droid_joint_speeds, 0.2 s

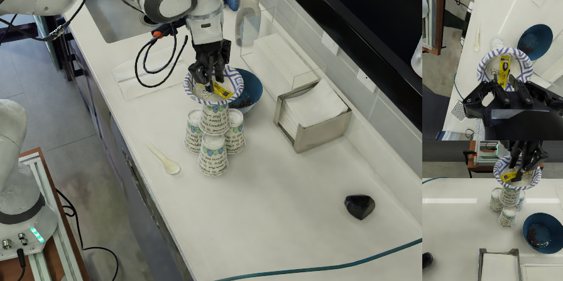R joints -27 -11 26 -119 -5 115 65, 533 -34 269, 8 -16 -98, 89 45 0, 36. Camera 112 -854 1158, 29 57 -77, 90 -44 2

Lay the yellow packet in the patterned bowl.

[0.02, -0.07, -0.04, 0.13, 0.04, -0.20, -0.05, 0.57]
